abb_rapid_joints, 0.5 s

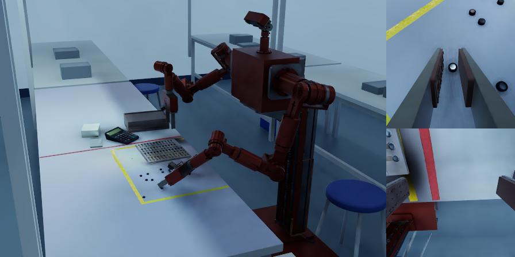R joints 139 -57 -102 -101 50 142 26, 310 -420 71, -3 -3 -100, -2 -100 3, 94. L joints -100 -96 112 -105 -18 71 25, 524 156 25, 52 -56 -64, -74 -68 -1, 15. Camera 944 1676 839, -32 -88 -34, -94 34 0
T_ROB_R: MoveAbsJ [139.3,-57.4,-102.1,-101.0,49.9,141.6,25.6], vmax, fine, tool0;
T_ROB_R: g_MoveTo 94.0;
T_ROB_L: MoveAbsJ [-100.4,-96.4,111.9,-105.0,-18.2,70.9,24.5], vmax, fine, tool0;
T_ROB_L: g_MoveTo 14.8;

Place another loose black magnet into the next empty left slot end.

T_ROB_L: MoveAbsJ [-100.3,-94.2,113.6,-104.5,-19.8,68.8,23.1], vmax, fine, tool0;
